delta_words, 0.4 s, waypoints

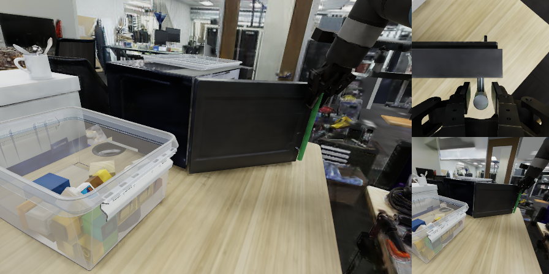R 310 118 567, -10 96 28, 94 0 33, 26. Camera 332, 4 41 91, 99 -10 0

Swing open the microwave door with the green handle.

R right 1 up 19 near 3 tipnear 3 tipright 1 open 40
